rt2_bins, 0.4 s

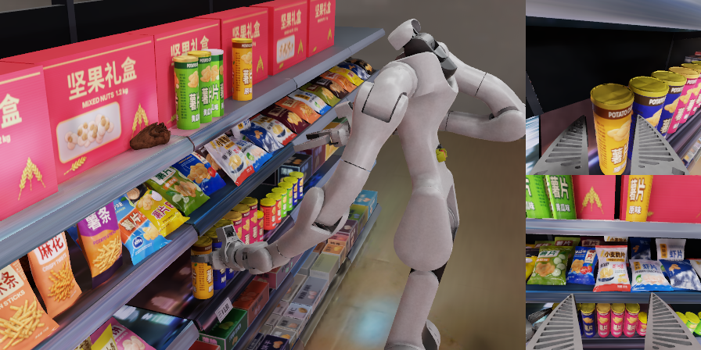R 363 -261 164, 94 -1 -34, 0 -100 3, 119. L 604 14 -175, 78 -50 -38, -55 -84 -1, 82. Camera -270 1664 785, 35 -87 -34, -93 -38 0

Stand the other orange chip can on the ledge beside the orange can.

0 128 128 128 128 128 128 3 136 122 128 128 128 128 79
